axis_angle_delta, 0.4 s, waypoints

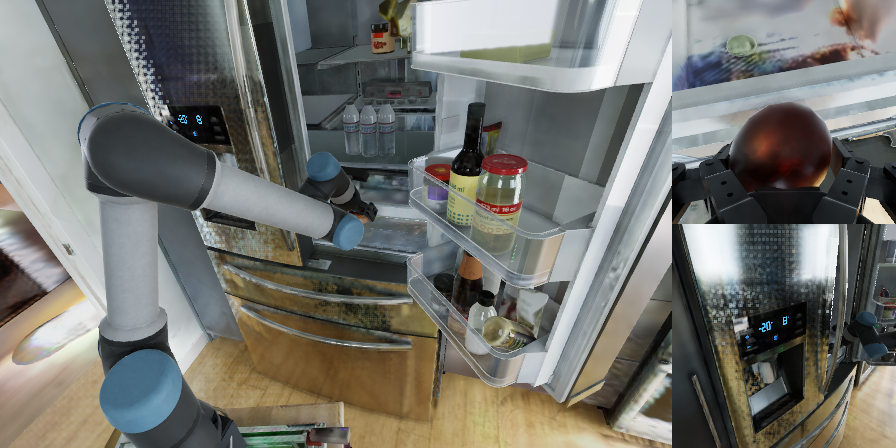R 663 -187 158, 56 -12 -82, -20 -98 0, 69. Camera -158 -469 705, 76 34 -55, 34 -93 -11

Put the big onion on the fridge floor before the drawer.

position: 17.0 0.1 -0.1; rotation: 0.30 -0.90 0.32 0.1; gripper: 5.9
